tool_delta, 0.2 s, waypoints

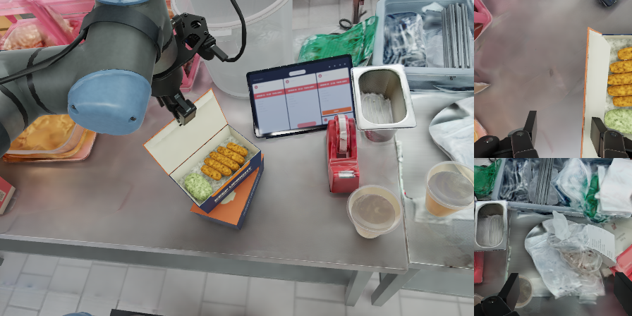R 375 268 275, 9 87 48, 99 -2 -14, 87. L -228 465 412, -21 96 20, 64 29 -71, 50. Camera 689, -18 84 52, 98 21 0

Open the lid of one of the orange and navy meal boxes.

L499483503495502500501
